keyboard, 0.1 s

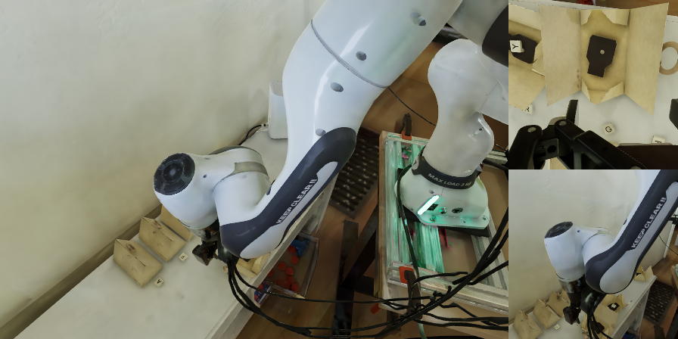R -74 646 340, 12 97 21, -48 24 -84, 88. Camera 764, 0 75 66, 100 0 0

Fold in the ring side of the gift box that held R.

> a2 f7 w1
